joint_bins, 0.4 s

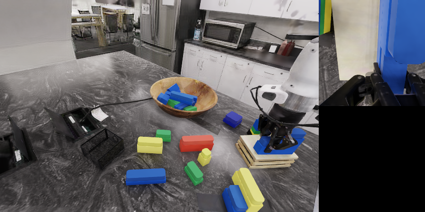R joints 13 -50 2 -170 4 120 -26, 262 76 96, -1 3 -100, -61 79 3, 32. Camera 386 580 496, 43 -69 -58, -83 -56 5

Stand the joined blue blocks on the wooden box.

129 130 128 129 127 128 129 0
